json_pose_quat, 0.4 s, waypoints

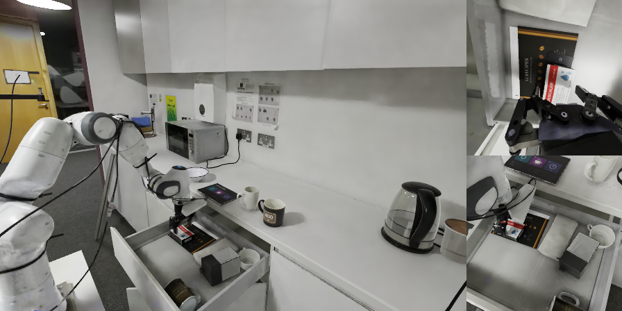R 575 122 -143, 0 -1 -100, -98 -21 0, 88. Camera 83 -775 578, 65 70 -30, 74 -67 2
{"arm": {"position": [0.575, 0.122, -0.143], "rotation": [0.001, 0.777, -0.630, 0.003], "gripper": 0.088}}

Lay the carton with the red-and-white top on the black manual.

{"arm": {"position": [0.570, 0.123, -0.163], "rotation": [0.001, 0.733, -0.680, 0.001], "gripper": 0.087}}
